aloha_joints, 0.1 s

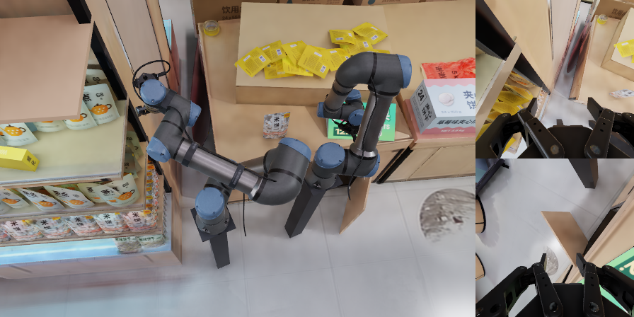R joints -120 -117 -142 -31 69 231, 124 -613 819, -46 -15 -88, 86 16 -48, 55. L joints -44 -53 -111 -85 71 40, 366 341 1340, 47 1 -88, 4 -100 0, 87. Camera -491 361 2463, 42 -18 -89, -39 -92 0
[-0.769, -0.924, -1.936, -1.489, 1.243, 0.690, 1.00, -2.102, -2.038, -2.479, -0.549, 1.206, 4.034, 0.63]

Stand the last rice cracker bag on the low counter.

[-0.769, -0.924, -1.936, -1.489, 1.243, 0.690, 1.00, -2.184, -2.184, -2.418, -0.448, 1.290, 3.880, 0.64]
